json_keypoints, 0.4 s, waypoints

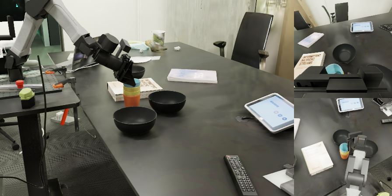R 493 -222 147, 87 5 -50, -1 -99 -12, 35. Camera 246 -1440 556, 23 90 -36, 97 -25 0
{"arm": {"points": [389.0, -228.6, 206.7, 493.1, -195.2, 150.4, 492.7, -249.3, 143.8]}}

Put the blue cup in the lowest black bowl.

{"arm": {"points": [394.1, -229.5, 201.2, 498.4, -196.1, 145.2, 498.0, -250.2, 138.5]}}
